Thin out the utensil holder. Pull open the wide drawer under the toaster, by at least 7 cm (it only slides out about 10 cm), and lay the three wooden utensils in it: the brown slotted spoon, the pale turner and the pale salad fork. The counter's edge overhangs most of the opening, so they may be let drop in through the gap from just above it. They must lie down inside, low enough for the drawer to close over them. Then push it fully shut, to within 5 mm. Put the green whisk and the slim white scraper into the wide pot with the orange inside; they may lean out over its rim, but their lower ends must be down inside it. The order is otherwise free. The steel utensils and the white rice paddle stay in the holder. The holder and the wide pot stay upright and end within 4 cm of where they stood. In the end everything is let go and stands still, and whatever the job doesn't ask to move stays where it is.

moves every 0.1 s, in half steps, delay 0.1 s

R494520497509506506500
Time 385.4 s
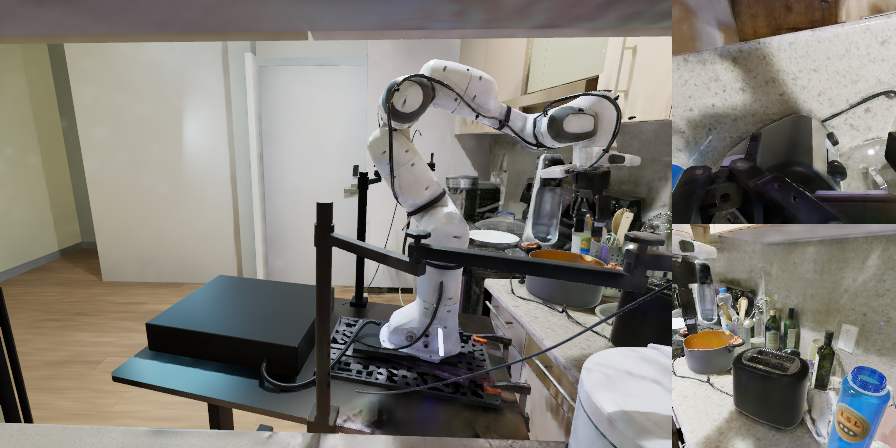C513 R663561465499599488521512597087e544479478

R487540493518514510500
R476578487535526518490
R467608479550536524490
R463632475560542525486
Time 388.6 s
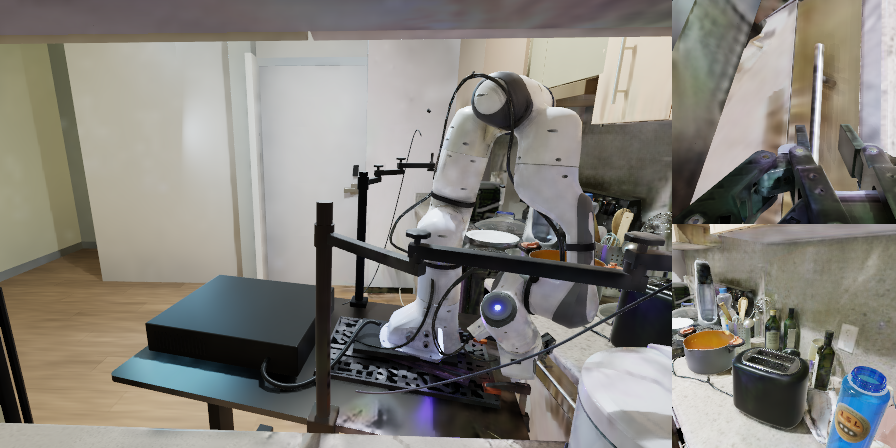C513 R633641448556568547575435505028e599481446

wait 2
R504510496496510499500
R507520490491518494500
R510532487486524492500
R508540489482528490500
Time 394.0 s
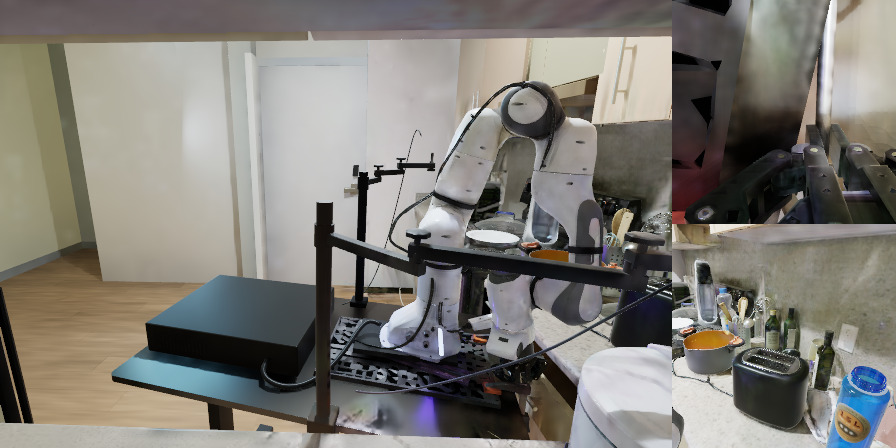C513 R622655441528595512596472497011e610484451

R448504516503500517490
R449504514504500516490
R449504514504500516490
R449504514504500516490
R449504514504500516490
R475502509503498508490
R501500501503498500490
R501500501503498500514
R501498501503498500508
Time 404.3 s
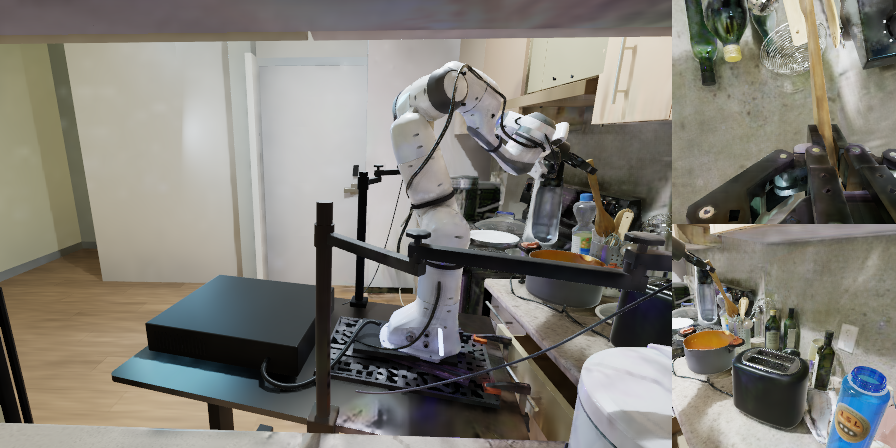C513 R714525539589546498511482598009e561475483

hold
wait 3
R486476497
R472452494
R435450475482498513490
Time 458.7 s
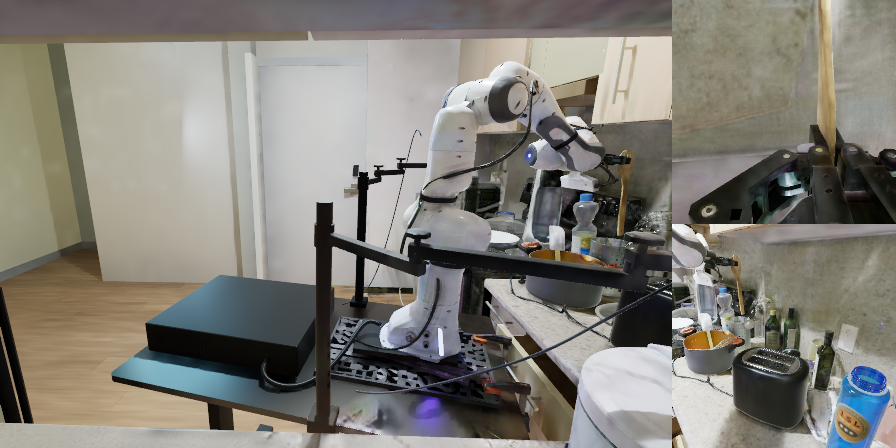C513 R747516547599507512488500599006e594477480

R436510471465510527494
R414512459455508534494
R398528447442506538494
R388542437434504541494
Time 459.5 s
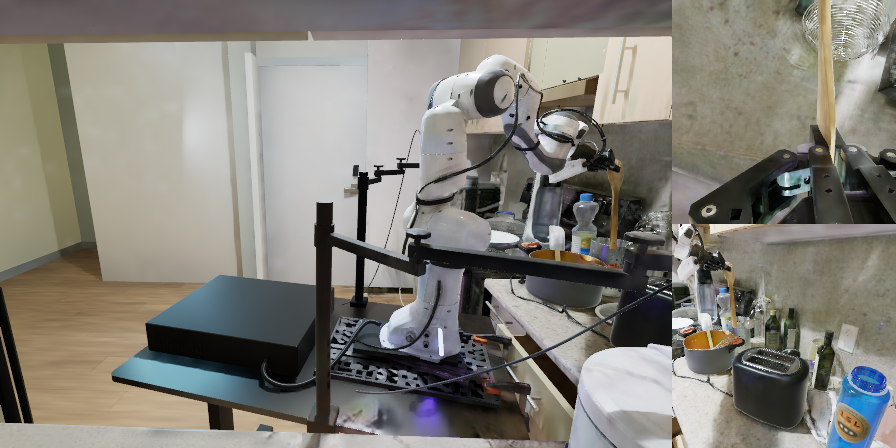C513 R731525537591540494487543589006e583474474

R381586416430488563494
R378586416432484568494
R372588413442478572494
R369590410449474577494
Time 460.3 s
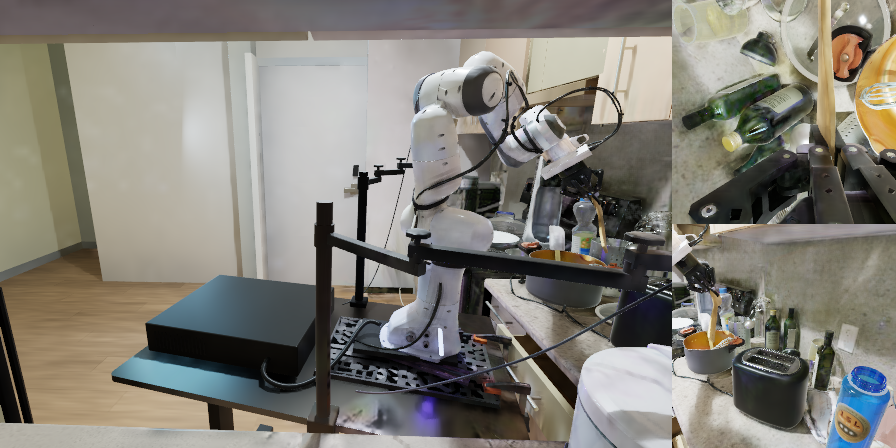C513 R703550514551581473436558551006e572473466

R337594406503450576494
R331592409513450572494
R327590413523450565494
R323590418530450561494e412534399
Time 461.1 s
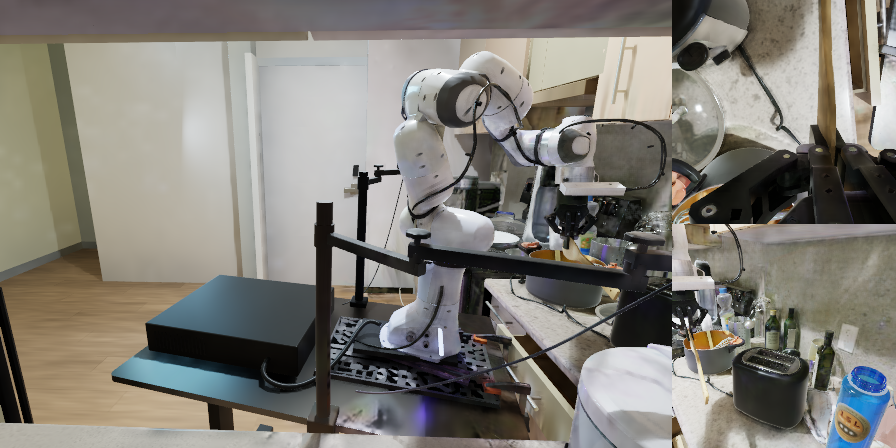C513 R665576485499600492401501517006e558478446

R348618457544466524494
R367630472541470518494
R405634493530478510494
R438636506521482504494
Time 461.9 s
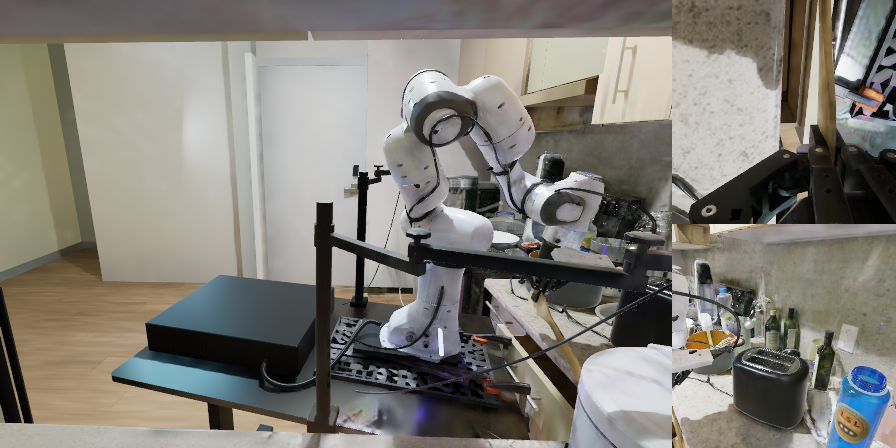C513 R642610474486598514401486499006e555482437

R486616506501492504494
R484606504501494504494
R486576503500494503518
R486550503500494503518
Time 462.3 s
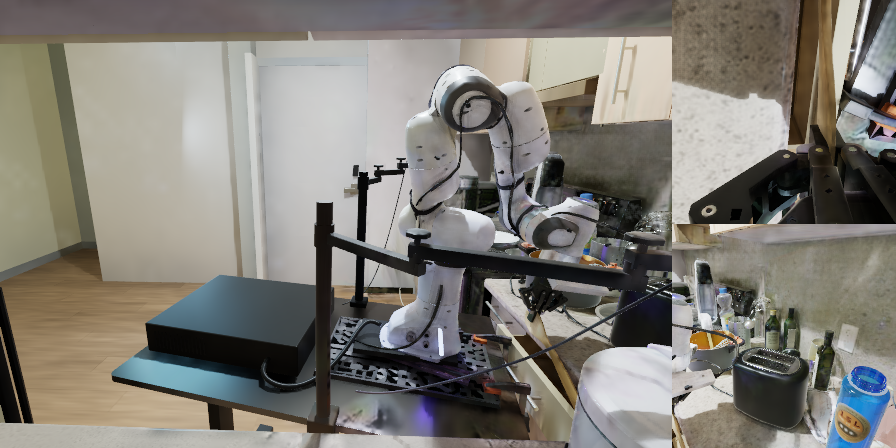C513 R642625475485598514401485497006e571478443

R486528506500496503517
R487516510504498501508
R489510511507498501500
R489506511507498501500
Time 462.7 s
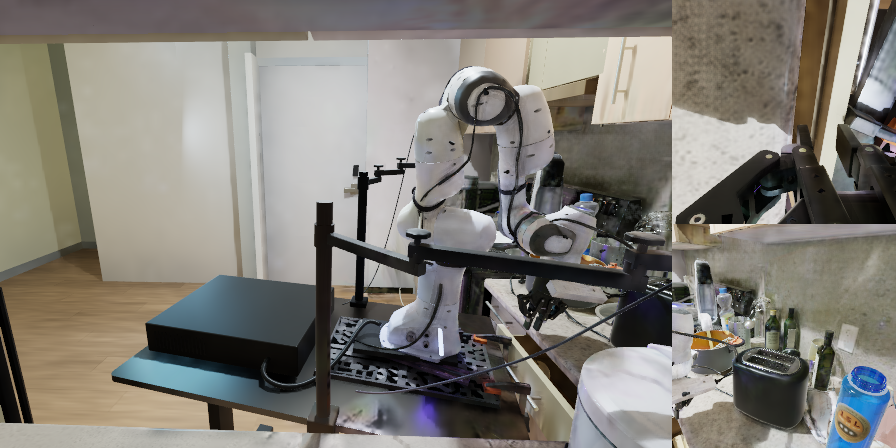C513 R641629474484598511401485497024e578476449

R489506511507498501500
R489504511507498501500
R489504511507498501500
R489504511
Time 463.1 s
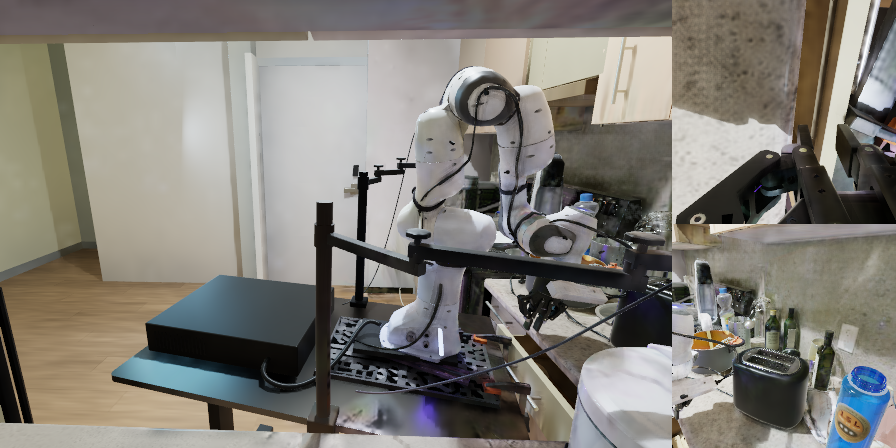C513 R641630474484598512401484496024e578476449

R490504510
R492504509
R492504506
R494502503
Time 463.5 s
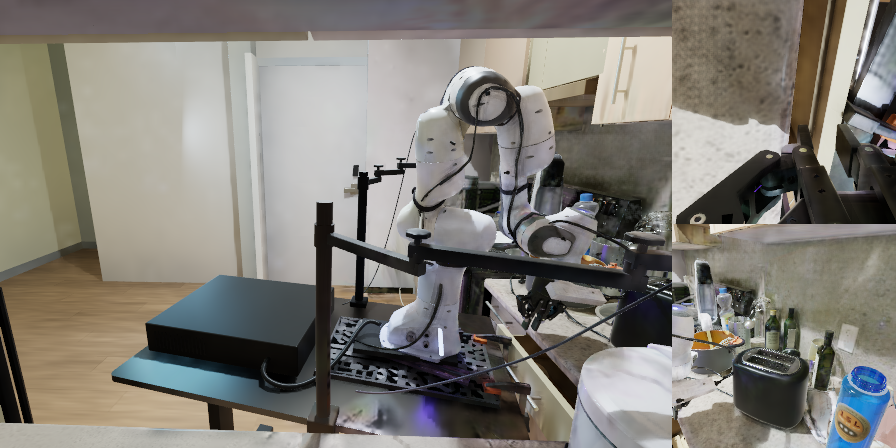C513 R640630475483598514401484495024e579476448

hold
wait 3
R490500490494510509500
R479500482489518517500
R462500465475538531492
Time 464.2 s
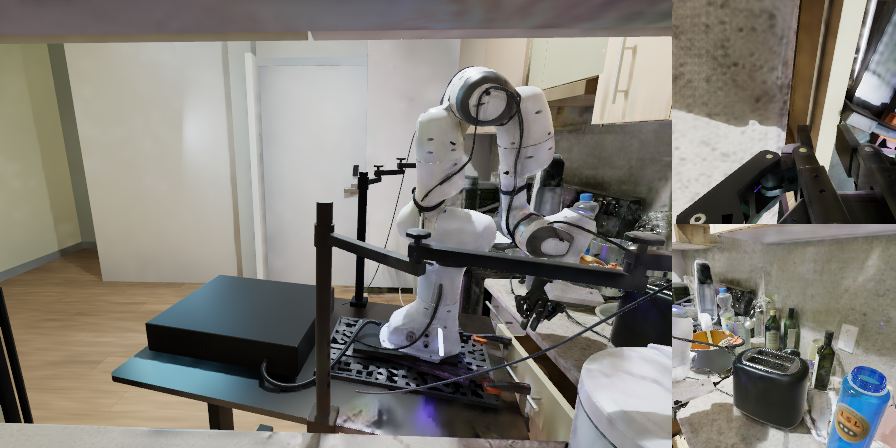C513 R639630475483597514402483496024e579476449

R453498451465552541492
R457494438454564541489
R461494428448570538494
R468492424448578530489
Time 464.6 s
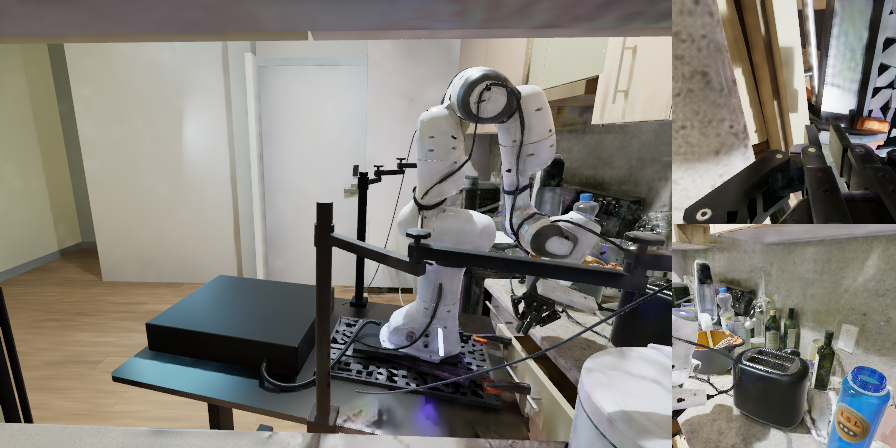C513 R632631470469595508408468523012e580476452

R473490420451584521493
R476486420460588512493
R478484422472592503500
R480482432489594497500
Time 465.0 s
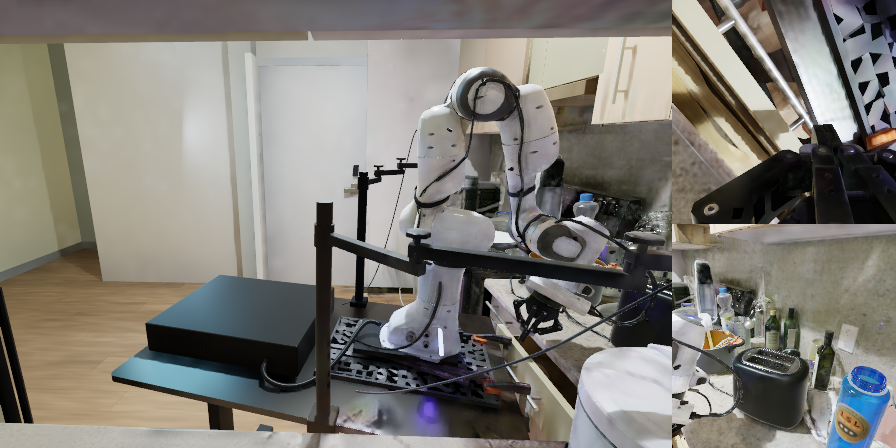C513 R628631460462592504429468563001e581475454

R480482446504594490500
R481486459520592486500
R487490470531592483500
R493498482535586484500
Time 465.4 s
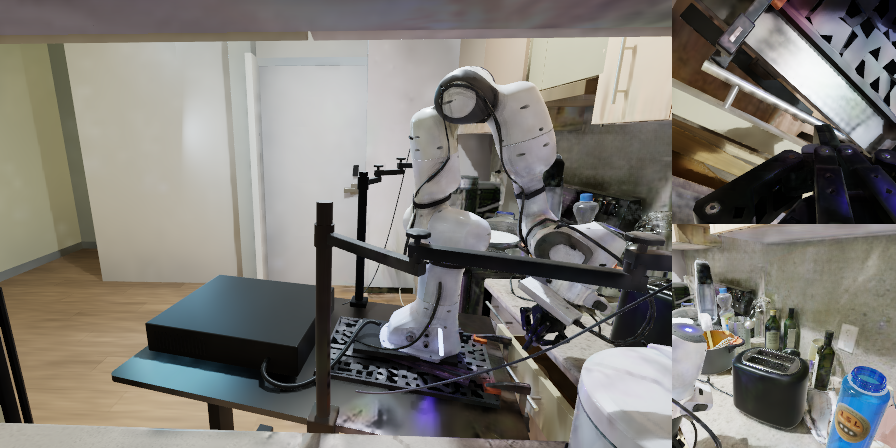C513 R625630449470593520463469588000e572476449

R499504487537576486500
R500514492530556490500
R500522494524540493500
R503526500514524497500
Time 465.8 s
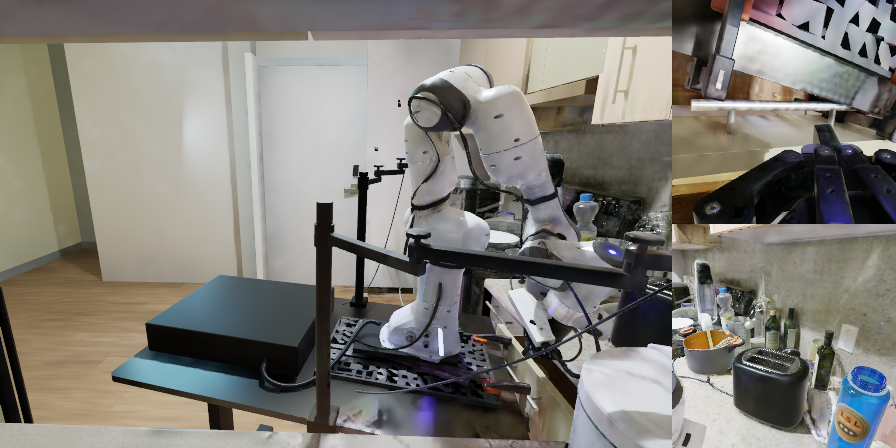C513 R623632446489589545495455589000e565478442

R504530499508514500500
R503532494503506503500
R501532490
R501532487497500503500
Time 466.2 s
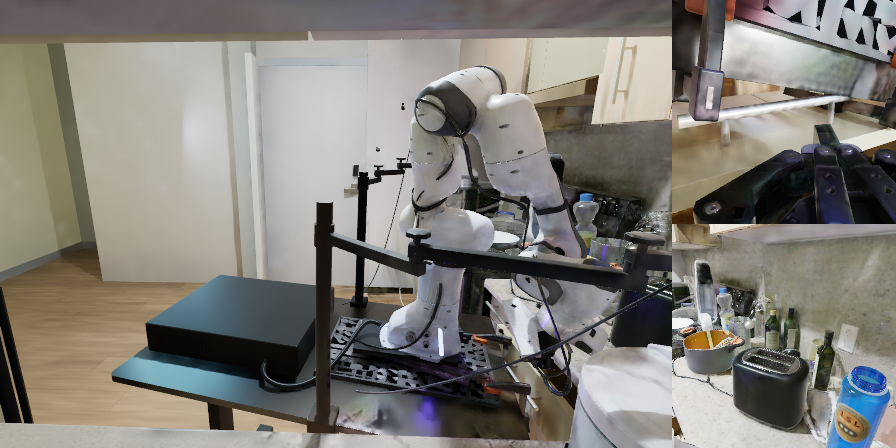C513 R623636448496586551502449586000e568480437

R503530486
R504532487
R506534491499498499500
R508534494
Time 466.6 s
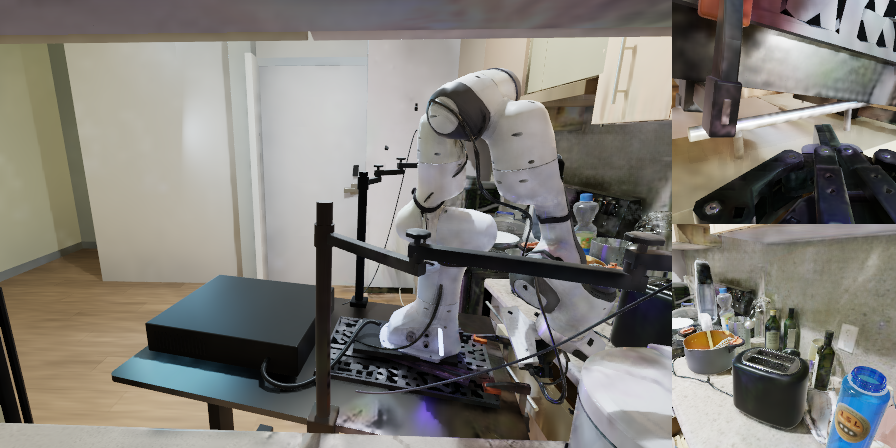C513 R622642446496587550504450587000e573482433

R513536499
R516524501
R517514503
R517506500
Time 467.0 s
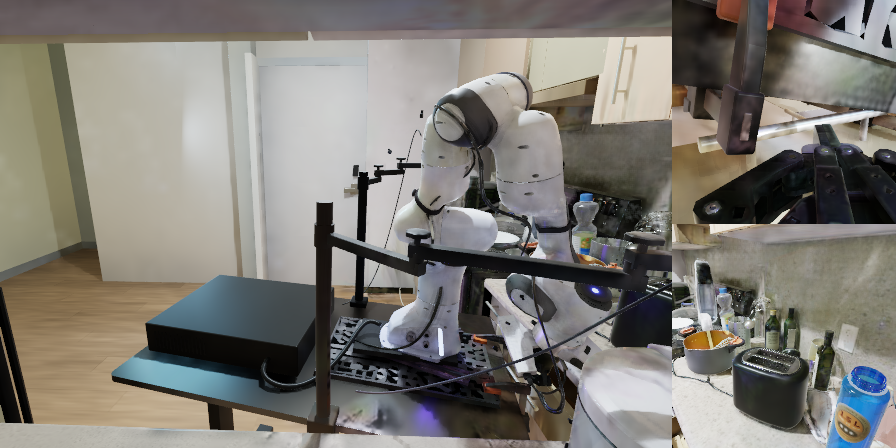C513 R622646446496587549501451587000e575485428

R514502497
R513502496
R513500496
R511500497
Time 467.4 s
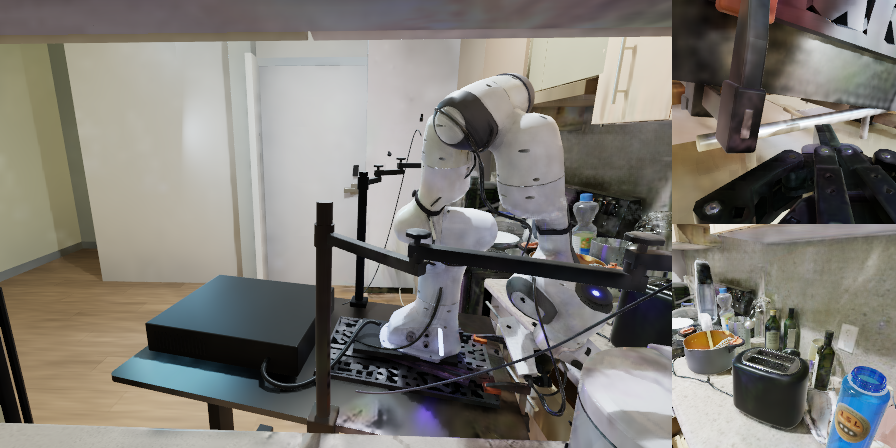C513 R622647446497587550501450587000e575486426

R508500500
hold
hold
hold
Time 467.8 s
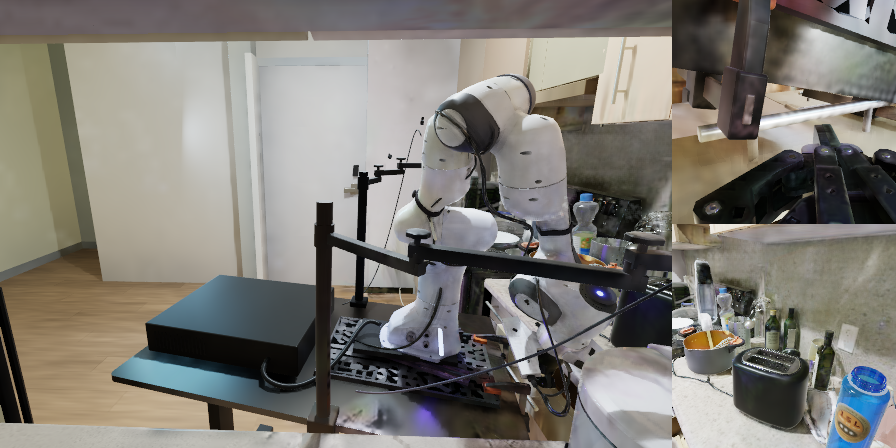C513 R624647446497587550502450587000e575487425

R496498501
R496498501
R497498500
hold
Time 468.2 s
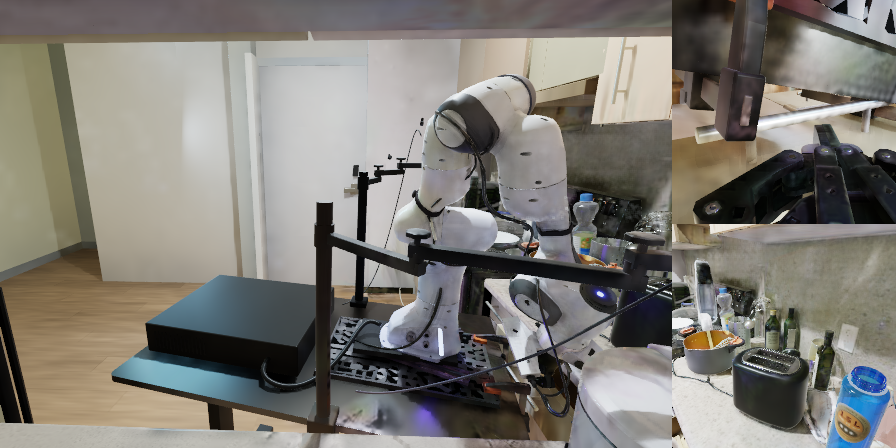C513 R624647446497586550502450586000e574487424

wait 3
R507500499499502496500
R518500498499504493500
R530500498497508489500
R538500498494510483500
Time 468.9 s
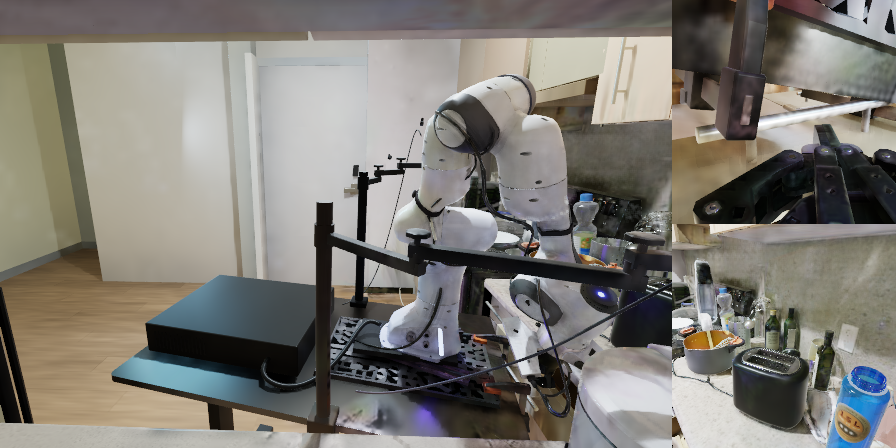C513 R624647446497586550502450587000e574487424

R551500500494514477500
R558500504494516475500
R571500505494518469500
R582498505494520466500
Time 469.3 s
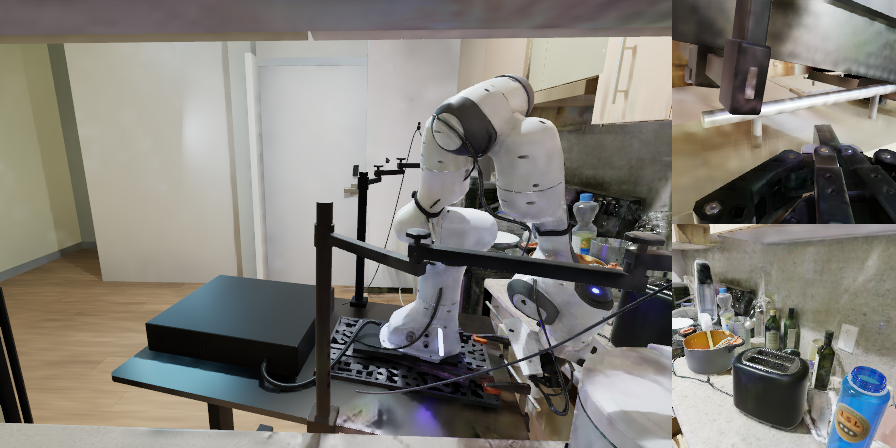C513 R629647445504588547502453588000e573488422

R589496504497520463500
R591494505498520462500
R542494505497512477500
R494496509496504493500
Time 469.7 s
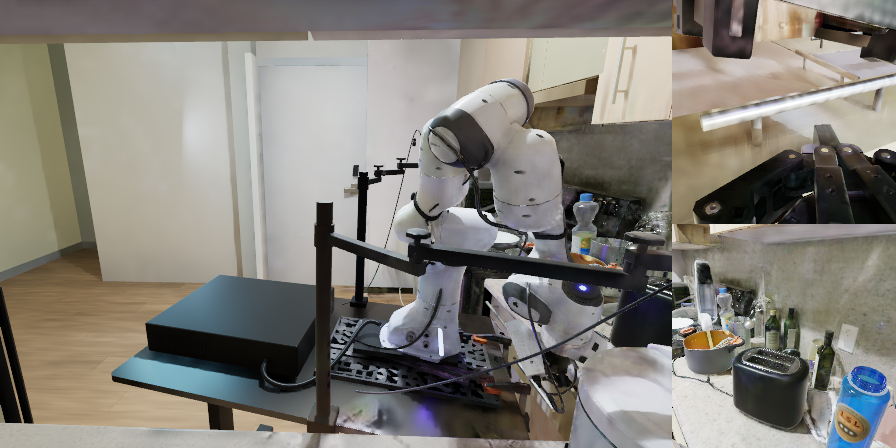C513 R638647445519588544503455589000e570492418

R449504509490496507500
R421512509483490517500
R424536503480490517500
R435558495476490516500
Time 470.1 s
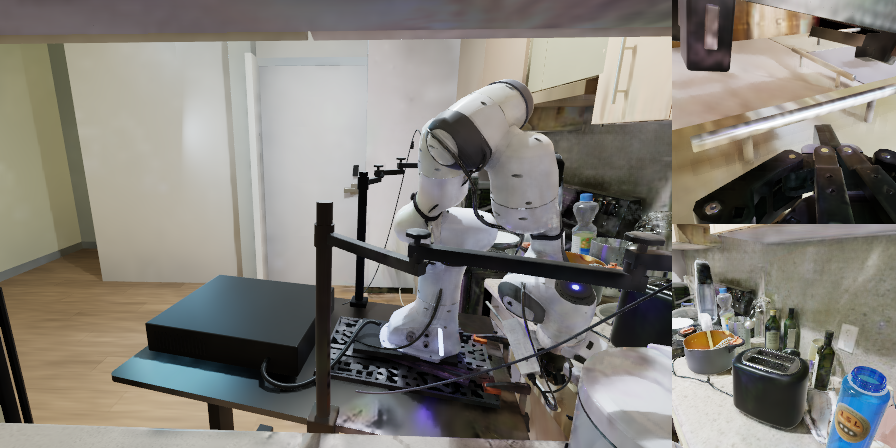C513 R635648447517588543504455589000e571492417

R466560486477494506500
R496552484482498499500
R518532482486504486500
R530520479490508476500
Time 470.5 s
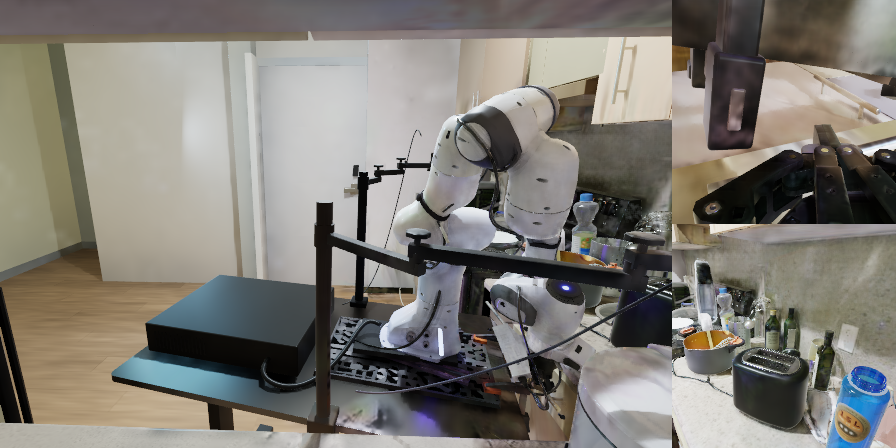C513 R630655446512593535503464593000e582493417

R538514479493510470500
R545510477493510468500
R541506481496506473500
R542502483494506475500
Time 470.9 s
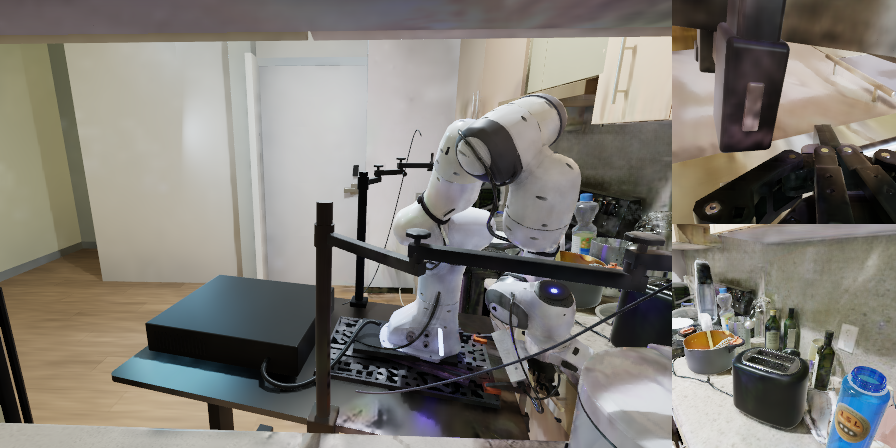C513 R634657444522592532504466594000e582499411

R542500480493504476500
R544498479493504476500
R538498479493502479500
R537498480493502482500
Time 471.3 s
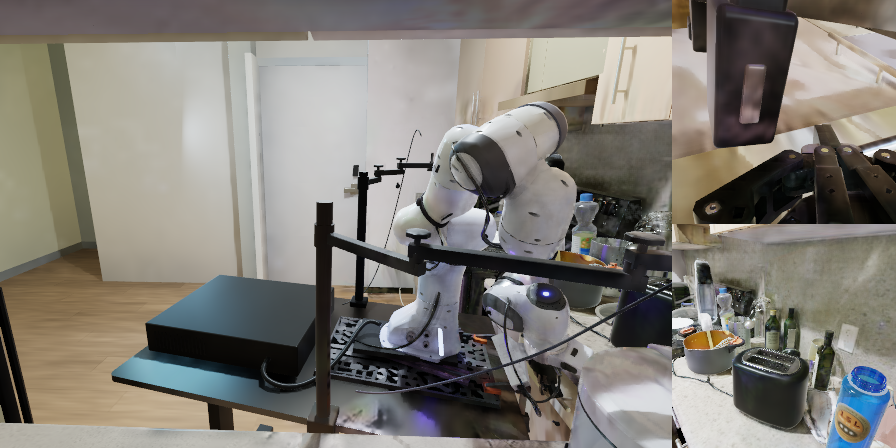C513 R637657443529590531504466594000e578503406

R535498479493504482500
R535498479494504480500
R531498480494502483500
R530498479494502483500e480530477
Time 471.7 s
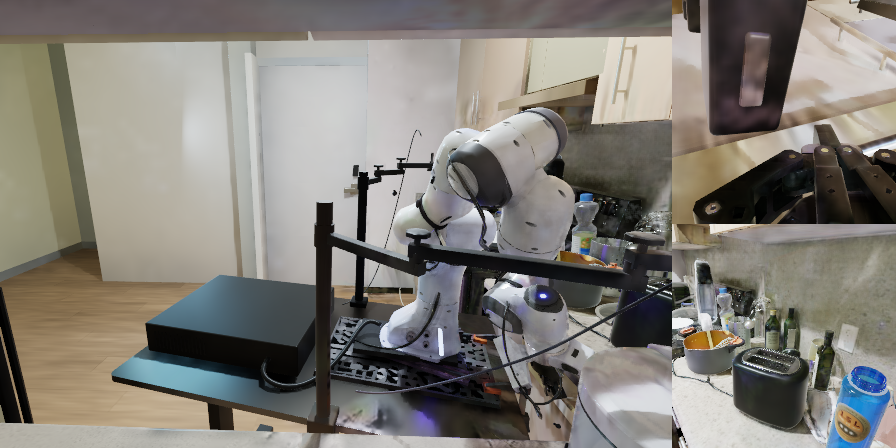C513 R640657443534589530504466594000e577506404

R530498479493502484500
R525496480494502486500
R523496483496504490500
R521496484497504492500
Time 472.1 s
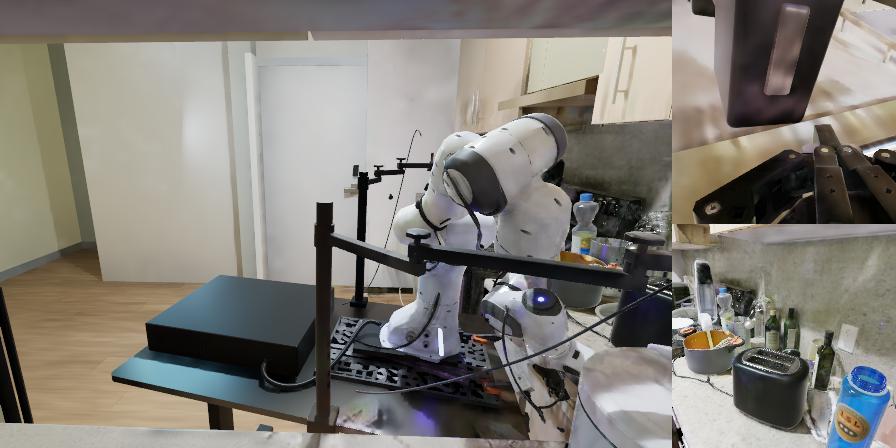C513 R642658442537588530502467594000e575509402

R518496484496504493500
R517494486496504493500
R517494486496504493500
R515494487496504493500
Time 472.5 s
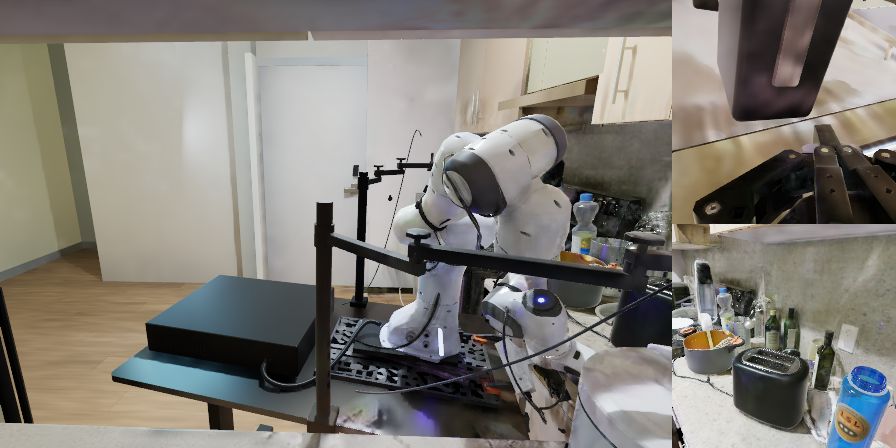C513 R643658442538588530502467594000e575509402

R513496490497504494500
R513496490497504494500
R513494490
R511494491
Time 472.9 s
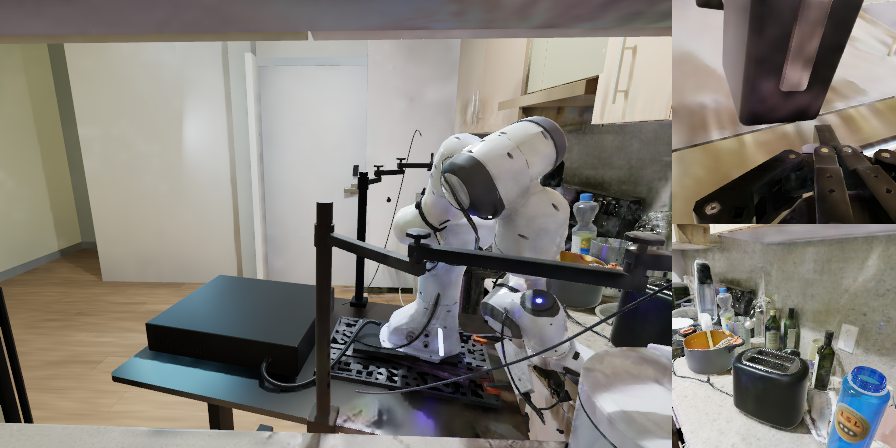C513 R643658441539587529503467594000e574510401

R513494493
R513494493
R513494493
R504490493500498500500
R496484493504496504500
R486478494507494510500
R477474494510494513500
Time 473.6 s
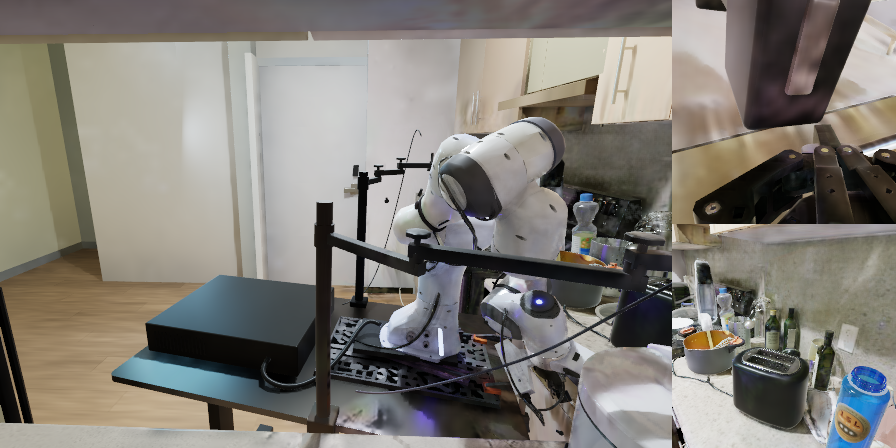C513 R643658441539587531503465594000e573510401

R470468496510492516500
R463468497510490518500
R463464500510490521500
R460464503509490525500
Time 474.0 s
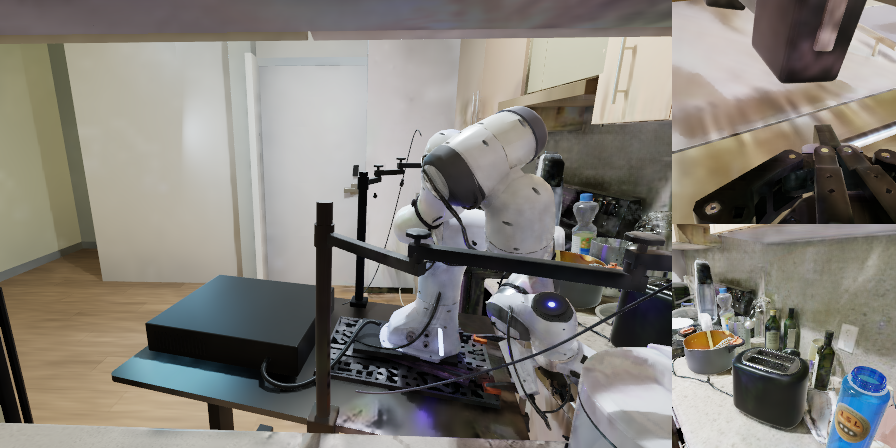C513 R642654440535586537502460591000e567505405

R460462506507488527500
R460460506506488528500
R459460504504488527500
R459462504504488527500
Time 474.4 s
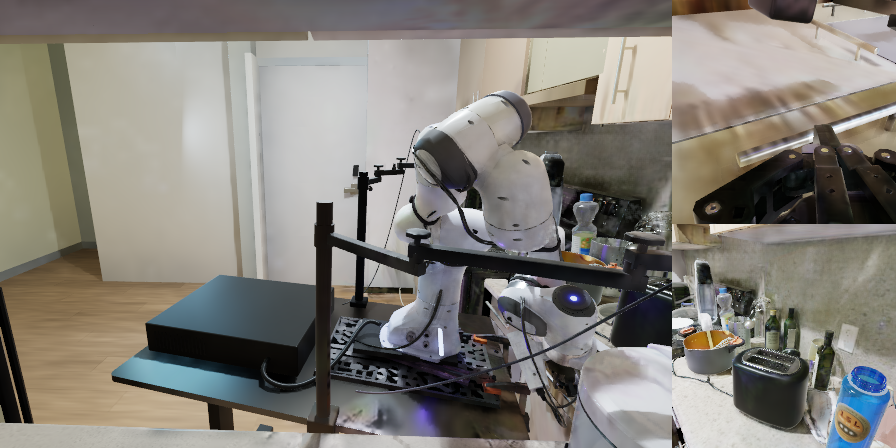C513 R642648439528586542501456590000e564499411

R458462506506490528500
R459462507506490528500
R463460509504490527500
R463460509506492525500
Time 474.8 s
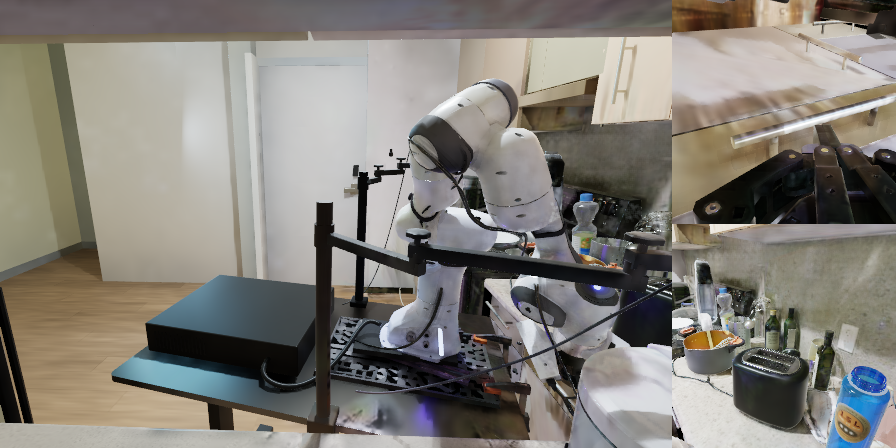C513 R641642438519587545501454589000e562493418

R463458512506492525500e497460557
R465456513506492523500
R466454514506492523500
R468454516506494523500
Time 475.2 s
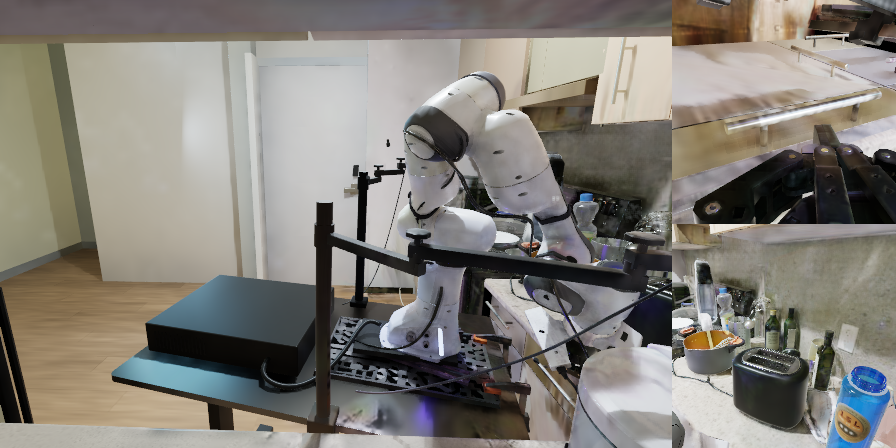C513 R641635438512588547501453588000e559488424

R472450517506494523516
R476444519507494521516
R480440520506494520536
R486438520506494520528
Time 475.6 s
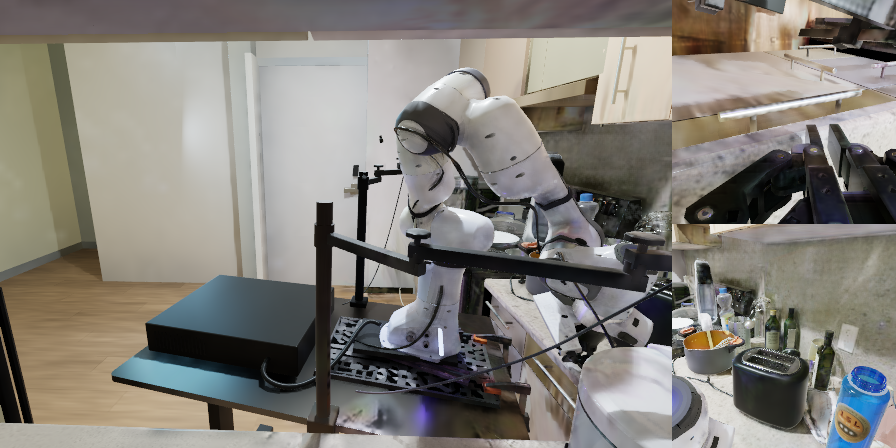C513 R641626437506588547501453588015e556486429

R483458523507496516520
R482476527507498513512
R479492530510500510500
R478498534510500510500
